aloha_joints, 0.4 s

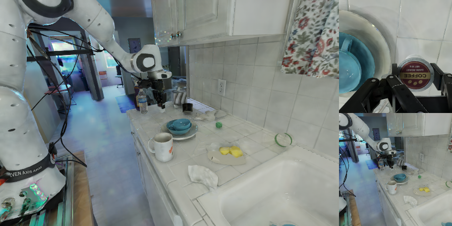R joints 19 19 -4 -115 -1 138 18, 601 161 133, 8 -2 -100, 1 100 -2, 50. Camera 217 -603 439, 46 80 -39, 85 -52 -7
[0.330, 0.328, -0.062, -1.999, -0.018, 2.404, 0.313, 0.57]

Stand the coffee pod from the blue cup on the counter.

[0.379, 0.367, -0.021, -2.018, 0.014, 2.486, 0.415, 0.12]
